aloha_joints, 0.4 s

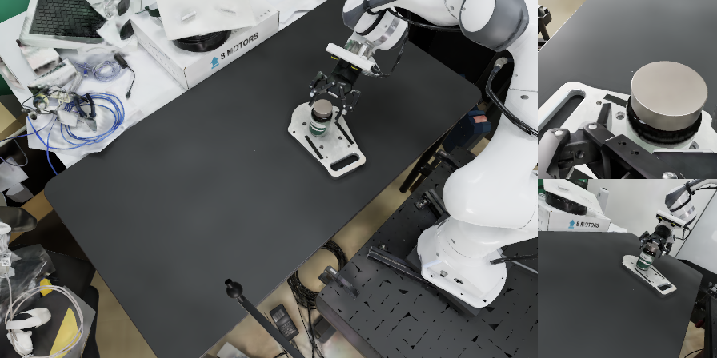R joints -50 45 23 -103 29 102 35, 498 -85 102, -15 86 -49, 99 17 -1, 84. Camera 118 527 1034, 32 -33 -89, -71 -70 0
[-0.875, 0.780, 0.400, -1.801, 0.498, 1.784, 0.617, 1.00]

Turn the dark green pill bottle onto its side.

[-0.868, 0.801, 0.398, -1.806, 0.496, 1.810, 0.605, 1.00]
